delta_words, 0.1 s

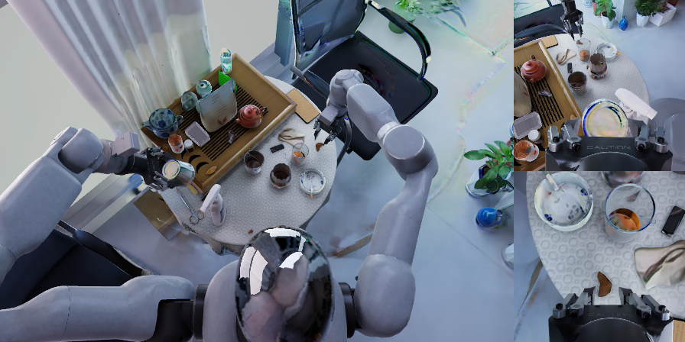R 254 1278 597, -11 98 -13, -78 0 63, 35. L -194 979 361, 56 82 15, 25 0 -97, 70. Camera 1311, 2 94 35, 100 -2 0

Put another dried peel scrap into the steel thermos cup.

R left 1 down 17 near 3 tipaway 0 open 1 L close 20
